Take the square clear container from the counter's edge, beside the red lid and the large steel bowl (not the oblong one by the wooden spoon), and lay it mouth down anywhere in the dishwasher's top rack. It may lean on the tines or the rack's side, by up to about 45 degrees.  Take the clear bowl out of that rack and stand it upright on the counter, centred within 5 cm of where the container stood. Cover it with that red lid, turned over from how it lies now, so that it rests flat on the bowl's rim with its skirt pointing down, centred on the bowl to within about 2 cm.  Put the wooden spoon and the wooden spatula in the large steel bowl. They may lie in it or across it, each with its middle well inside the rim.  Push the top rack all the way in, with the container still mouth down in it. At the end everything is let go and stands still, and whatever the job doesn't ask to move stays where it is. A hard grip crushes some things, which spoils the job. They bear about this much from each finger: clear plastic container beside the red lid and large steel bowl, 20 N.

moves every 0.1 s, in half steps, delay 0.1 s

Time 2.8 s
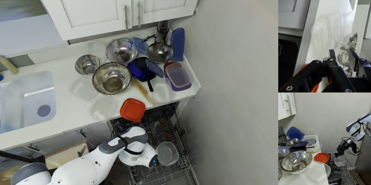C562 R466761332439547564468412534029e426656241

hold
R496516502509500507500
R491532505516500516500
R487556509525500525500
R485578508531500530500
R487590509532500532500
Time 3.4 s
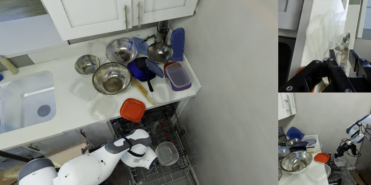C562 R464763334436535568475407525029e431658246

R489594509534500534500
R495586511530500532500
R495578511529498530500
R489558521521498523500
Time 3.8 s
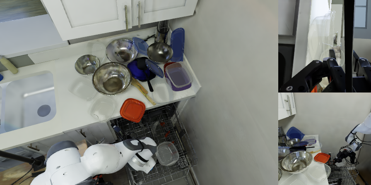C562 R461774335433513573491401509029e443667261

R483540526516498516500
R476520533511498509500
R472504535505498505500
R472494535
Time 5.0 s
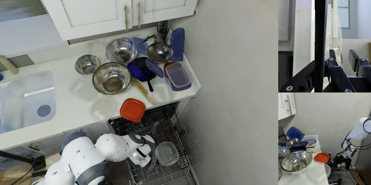C562 R454781345431498573500400498029e451677273

R479502510
R483500506
R486500502
R488500501
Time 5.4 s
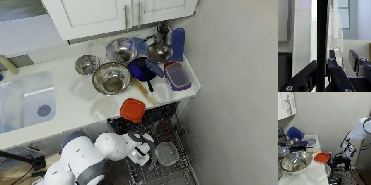C562 R453781346431498572500400498029e450677273

R488500501
R488500501494502499486
R488498501496502500486
R492494499496502502488
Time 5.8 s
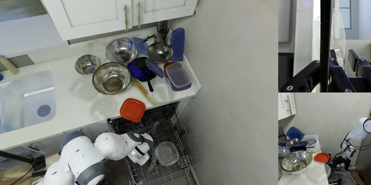C562 R452782347431499572499400499023e450677273

R496492498
R500494496
R502496498
R504498498
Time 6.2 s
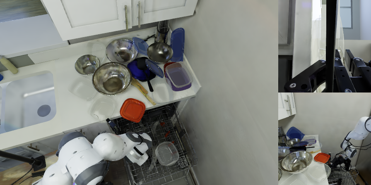C562 R451781346432500573499400500015e449675272

R504502498
R504502500
hold
hold
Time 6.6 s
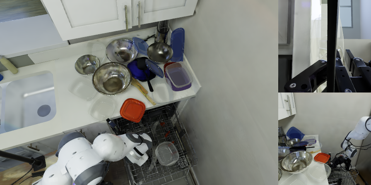C562 R451781346432500573500400501015e448675271

R500502500502498500495
R500502500502498500495
hold
hold
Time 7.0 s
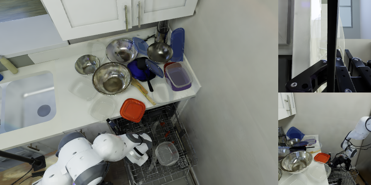C562 R451781346432500573500400500011e449675271

hold
hold
hold
hold
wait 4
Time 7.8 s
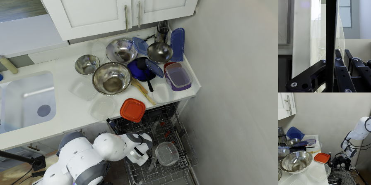C562 R452781346432500573501400500011e449675272

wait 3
R503490494
R507480491
R521466476
R533452462
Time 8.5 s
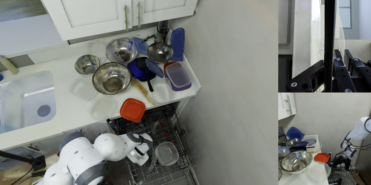C562 R452781346431499573500400500011e449675271

R543436443494508497500
R547422427491514495500
R547402409485522494500
R542388396481530492500
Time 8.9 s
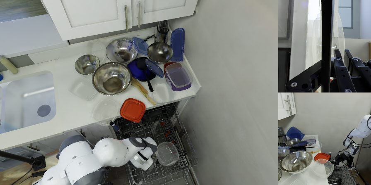C562 R459776338432502574498400500011e448671265

R542384386475538491500
R540380382471546491500
R538398398464554494500
R534416413460560497500
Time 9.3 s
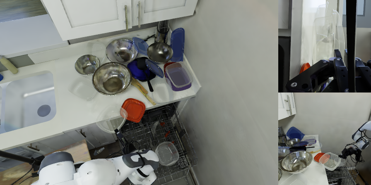C562 R470763322445515582492401513011e436660246

R528434431458564499500
R525448441458566501500
R525456445457568503500
R527464445457568505500
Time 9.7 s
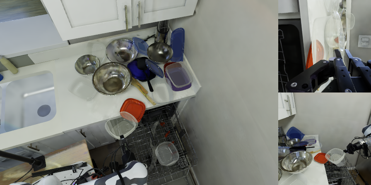C562 R478756313467533589495406533011e415654225

R528472449459568509500
R532480451460568511500
R535492462462570518500
R538504468463570522500
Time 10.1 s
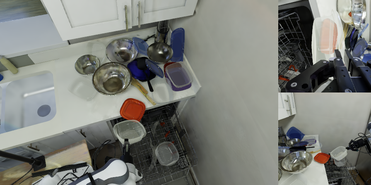C562 R485751306494552585509415553011e392658214

R541514477466570528500
R545522481470570531500
R546526485472572533500
R552526488472572533500
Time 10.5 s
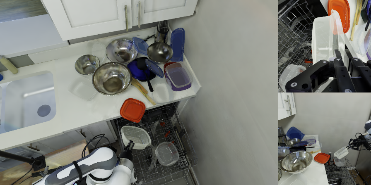C562 R492752303514569571539430560011e383660218

R555526492472572533500
R561526495474572533500
R563528499478572536500
R562532501480572536500
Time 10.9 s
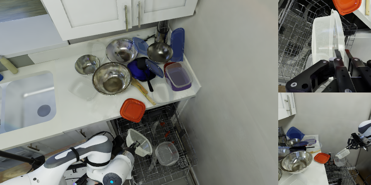C562 R498756302523582553567448553011e383659227

R558536503485574539500
R554540506489574539500
R547544510495574540500
R541546511497572542500
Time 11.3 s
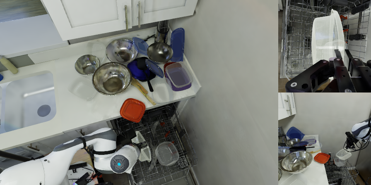C562 R504761301523590538587464534011e388657237

R537548514501572542500
R535546514501572542500
R532548516503572543500
R532548518503572543500
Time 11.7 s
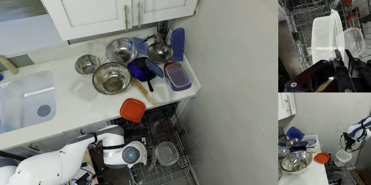C562 R509769302515595528599485500011e401655244

R530550520505572543500
R528552521507572543500
R523556525511572544500
R521560525515572542500
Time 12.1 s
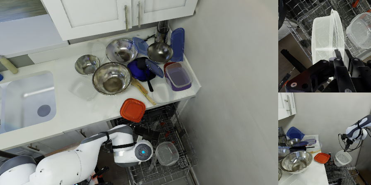C562 R512777303505597525594504467011e415655245

R517562526517572540500
R515564526519572541500
R515564530522572539500
R519564530524574535500
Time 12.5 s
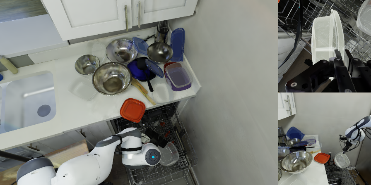C562 R514786305494595532576525440011e429657244

R521566529522574535500
R521566525522576535500
R521570525522574535500
R521572525524574535500
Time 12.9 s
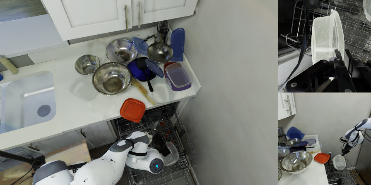C562 R515795307490590542551541425011e440660242

R519582526526574533500
R517588528529574532500
R514598532531572528500
R510606533533568524500
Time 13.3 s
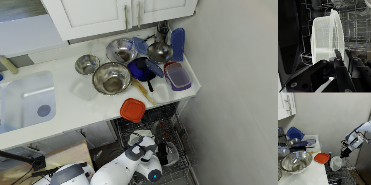C562 R516807311494581559511559420011e454667239

R508614533536566522500
R508622531536564520500
R509620529534562520500
R509618527532558518500e604632454
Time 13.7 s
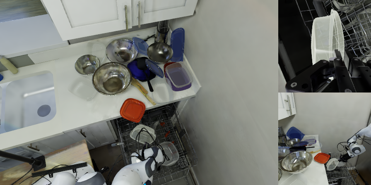C562 R516821317507567574480573435011e469679234

R505604525528550515500e582616467
R504592519525542513500
R503572510517532512500
R499556508511526509500
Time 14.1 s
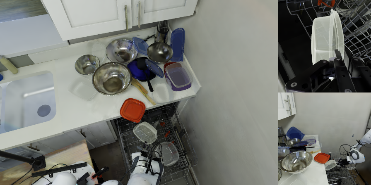C562 R517834321521556580461580455011e481694228

R498536504503516506500
R494522499500510504500
R493512495496506504500
R491508493496504504500
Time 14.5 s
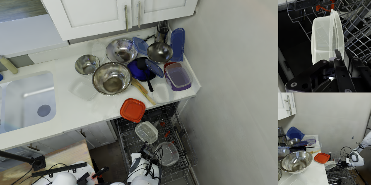C562 R518839322526552581456581462011e484701226

R489508493496502504500
R485508492
R485508492
R485508494
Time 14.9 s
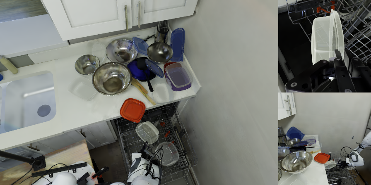C562 R519839322527552581455581463011e484701226

R484506496
R488504499
R494500499
hold
